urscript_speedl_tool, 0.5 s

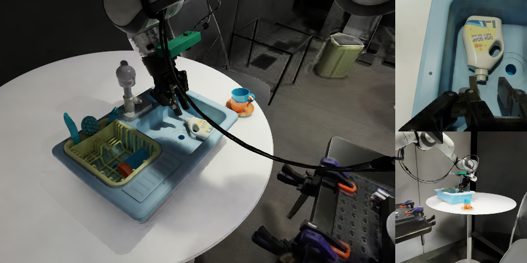R -4 435 547, 47 83 -29, -52 -1 -86, 28. Camera 524, 6 69 72, 100 -9 0

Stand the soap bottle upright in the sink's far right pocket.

speedl(in_tool([-0.003, -0.005, 0.030, -0.03, 0.07, 0.06]), a=5)
rq_move(169)
